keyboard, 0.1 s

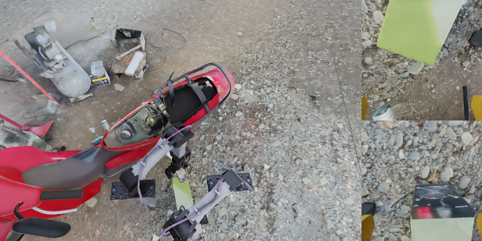R 52 1219 22, 3 98 -20, -98 -2 -21, 93. L -60 1184 315, -4 99 -16, -81 -13 -58, 93. Camera 1467, -2 85 52, 100 3 0

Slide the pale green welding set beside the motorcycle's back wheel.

R> d1 f3 q2 L> a1 f6 k1 e1
